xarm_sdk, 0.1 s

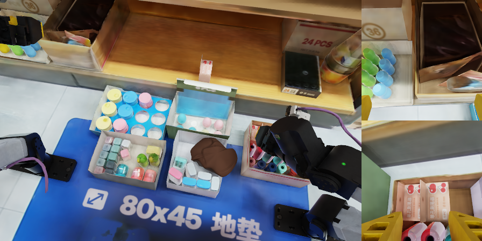R 195 -249 115, 68 19 -71, 1 -97 -25, 39. L 272 445 298, 82 0 -57, 0 -100 0, 93. Camera -125 -59 703, 46 10 -88, 21 -98 0
right.set_servo_cartesian([194.9, -248.9, 115.1, -160.3, -41.3, -12.7])
right.set_gripper_position(355)
left.set_servo_cartesian([272.3, 445.0, 298.2, 179.9, -54.9, 0.3])
left.set_gripper_position(850)

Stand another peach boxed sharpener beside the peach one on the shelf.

right.set_servo_cartesian([195.8, -246.6, 114.5, -159.6, -41.0, -12.8])
right.set_gripper_position(356)
left.set_servo_cartesian([272.4, 445.0, 298.4, 179.9, -55.0, 0.3])
